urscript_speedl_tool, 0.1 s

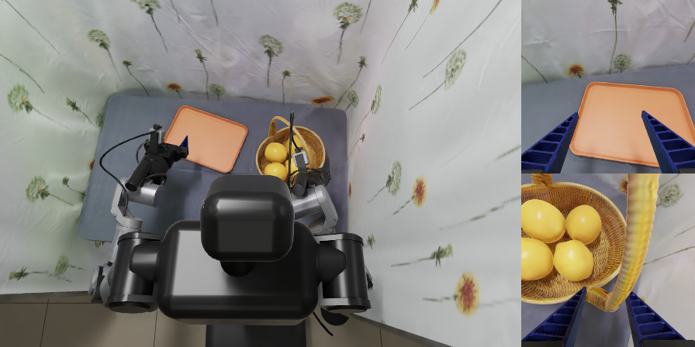R 175 1137 364, 15 77 62, 92 -34 20, 50. L -302 1123 495, 21 44 87, 97 -2 -23, 82. Camera 1289, 0 95 30, 100 0 0

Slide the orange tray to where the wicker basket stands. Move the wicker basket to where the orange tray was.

speedl(in_tool([0.105, 0.046, -0.001, -0.19, 0.19, -0.51]), a=5) # right
rq_move(133) # right
speedl(in_tool([-0.078, -0.058, 0.056, -0.12, -0.26, 0.03]), a=5) # left
rq_move(90) # left
